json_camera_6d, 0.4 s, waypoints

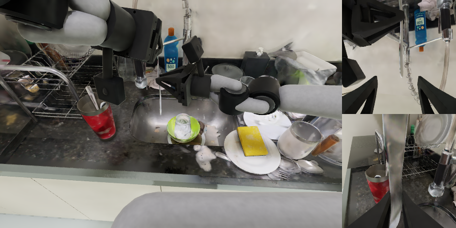R -26 -91 446, -91 -21 36, 40 -67 63, 14. L -46 -135 333, 33 -14 93, -91 -30 28, 50. Base. Camera 529, -1 -69 -72
{"right": {"position": [-0.026, -0.091, 0.446], "rotation": [-0.108, -0.717, -0.688, 0.399, -0.665, 0.631], "gripper": 0.014}, "left": {"position": [-0.046, -0.135, 0.333], "rotation": [-0.236, 0.944, 0.231, -0.913, -0.297, 0.280], "gripper": 0.050}, "base": [0.000, 0.000, 0.000]}

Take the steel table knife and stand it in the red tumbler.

{"right": {"position": [-0.026, -0.091, 0.446], "rotation": [-0.107, -0.717, -0.689, 0.399, -0.666, 0.630], "gripper": 0.000}, "left": {"position": [-0.046, -0.150, 0.351], "rotation": [-0.192, 0.952, 0.240, -0.915, -0.262, 0.307], "gripper": 0.050}, "base": [0.000, 0.000, 0.000]}
